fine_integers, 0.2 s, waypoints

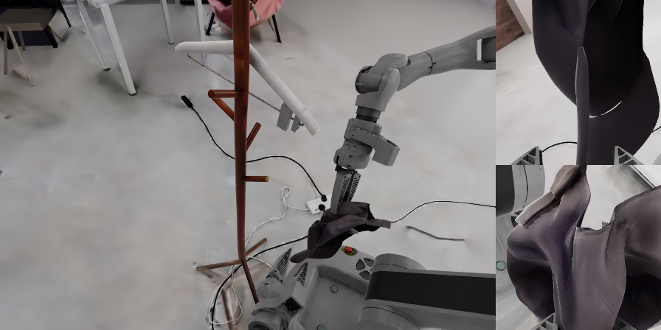R 250 -56 869, -8 61 -78, 44 73 52, 32. L 303 87 763, 2 -93 -37, -91 14 -40, 48. Camera 263 450 1563, 30 -57 -76, -88 -47 1
25047,-5565,86890,-5937,-27100,-9066,3210,30305,8717,76293,12032,-18499,12678,4792

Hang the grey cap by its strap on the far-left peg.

25048,-5558,86899,-5929,-27118,-9060,0,30292,7903,75806,12069,-18493,12612,4752
